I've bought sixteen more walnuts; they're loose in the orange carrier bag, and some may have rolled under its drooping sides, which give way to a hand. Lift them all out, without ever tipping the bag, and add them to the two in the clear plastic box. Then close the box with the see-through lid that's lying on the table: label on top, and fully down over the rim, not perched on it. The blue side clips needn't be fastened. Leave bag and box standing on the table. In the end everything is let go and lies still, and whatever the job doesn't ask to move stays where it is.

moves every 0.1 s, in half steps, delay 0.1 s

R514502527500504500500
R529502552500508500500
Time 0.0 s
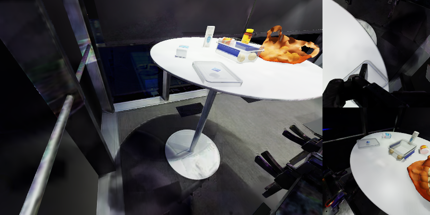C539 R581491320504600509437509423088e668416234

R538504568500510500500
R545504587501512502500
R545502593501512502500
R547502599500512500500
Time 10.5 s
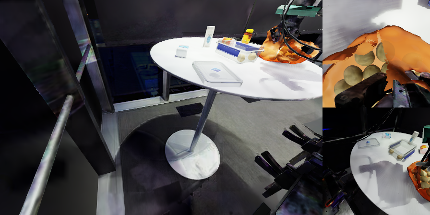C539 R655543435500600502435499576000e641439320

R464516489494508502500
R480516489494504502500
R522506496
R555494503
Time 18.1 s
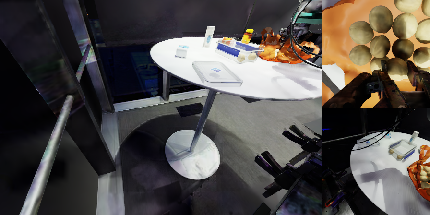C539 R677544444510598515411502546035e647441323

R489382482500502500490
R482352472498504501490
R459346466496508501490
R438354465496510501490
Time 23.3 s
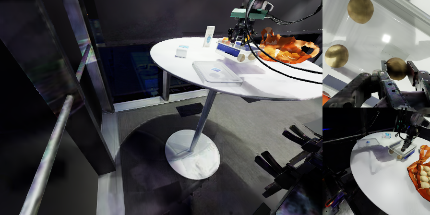C539 R607548441500600500421500561035e627452326

R499496498
R501494498
R501494498
R501494498
R501494498
R499496498
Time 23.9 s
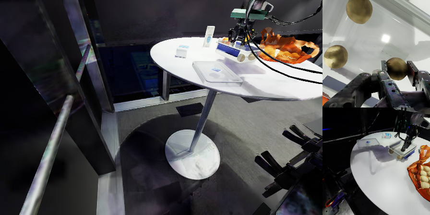C539 R607548441500600500421500562035e627452326

R501498496
R501500496
hold
hold
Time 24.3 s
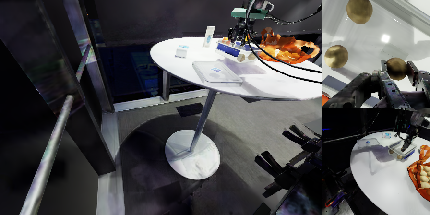C539 R607548441500600500421500562035e627452326

hold
hold
hold
R500500500500498500515
R500500500500498500515
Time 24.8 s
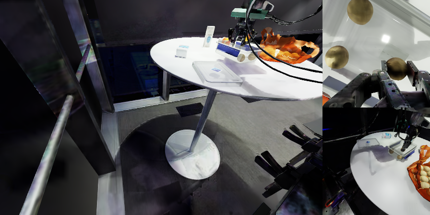C539 R607548441500600500421500562035e627452326

R500500500499498498515
R500500500499498498509
hold
hold
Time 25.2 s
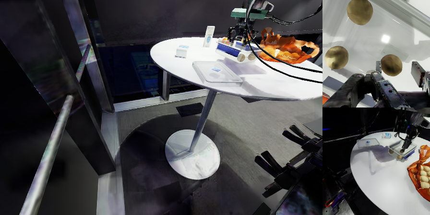C539 R606548441500600500421500562050e627452326

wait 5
R502458501
R504414501
R505370503502494499500
R507342504504488499500
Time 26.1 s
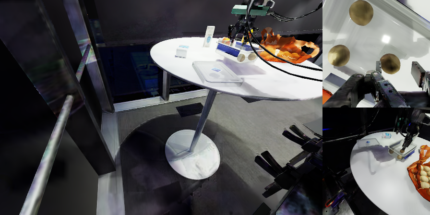C539 R606542440500600499420500560050e627450325

R529338506506478498500
R548346509508470498500
R574386512508470498500
R589424514506470498500
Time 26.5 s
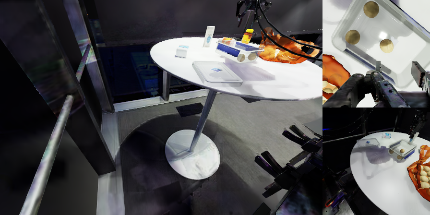C539 R609518441500600503414499551050e630444321

R596454517506472498500
R574478512504478499500
R574494510504478499500
R576500510504476499500
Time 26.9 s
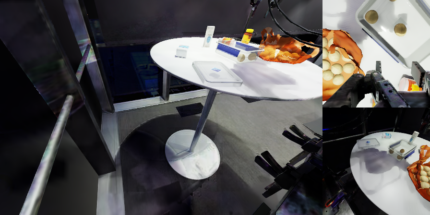C539 R621509443500600506408498539050e635440320

R586502511506472498500
R572502513506478500500
R577502514508478500500
R579502515511476501500
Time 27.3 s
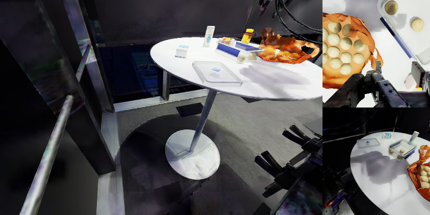C539 R633509444500600506404498528050e639439320

R586502517511472501500
R570502513509478502500
R573506515509478502500
R573508517511476501500
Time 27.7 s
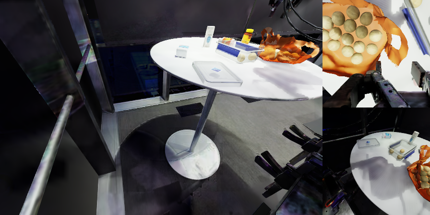C539 R646509446500600509401498516050e644438320

R580510519511472503500
R565510517509478504500
R562522520509478504500
R559536525509478504500
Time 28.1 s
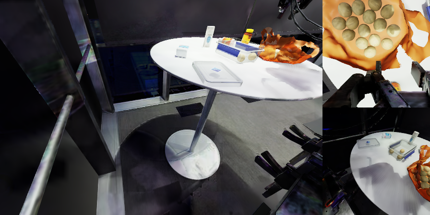C539 R658510447499599511400499503050e648438321

R563550530512474505500
R548548530510480506500
R536564533510482506500
R523578537510482506500
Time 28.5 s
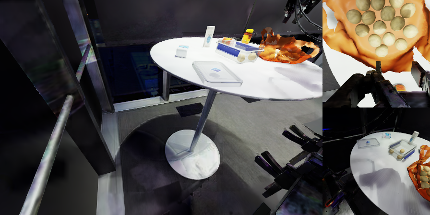C539 R667515449498599513400499492050e652439322

R518594541512480505500
R510580537510486506500
R506584536510490506500
R500584535510492506500
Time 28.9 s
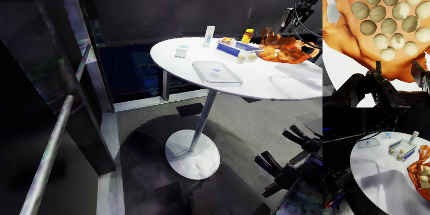C539 R670526451497599514402499482050e654443324

R495590535510492506500
R495578533507494504500
R496574530507496504500
R498562530507500504500
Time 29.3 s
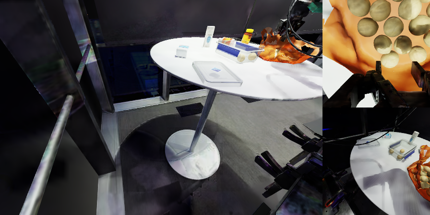C539 R670537453496599515402500478050e654447327

R499554532508500506500
R500548529508502506500
R500542529508502506500
R500536529508502506500
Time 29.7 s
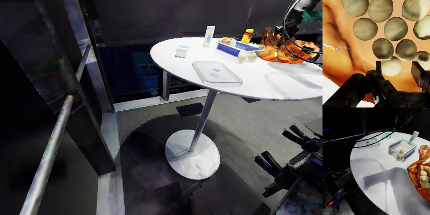C539 R669544454496599515403500477050e654450329

R500530529508502506500
R500528529507502504500
R500528531507502504500
R502532529505502505500
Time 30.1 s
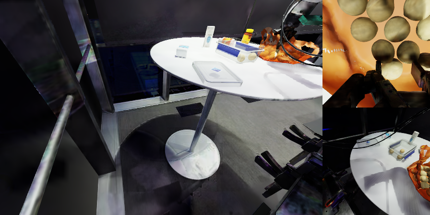C539 R669547455496599515403500477050e654452330

R503532526505502505500
R505532524505502505500
R505524526505502505500
R503514526507502504500
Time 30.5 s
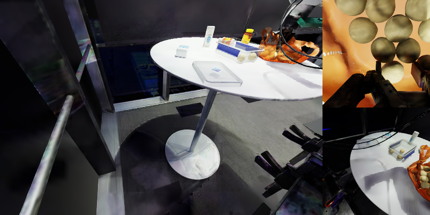C539 R669550455496599515403499477050e654453331

R503510526507502504500
R503508524507502504500
R502508522505502505500
R502508516
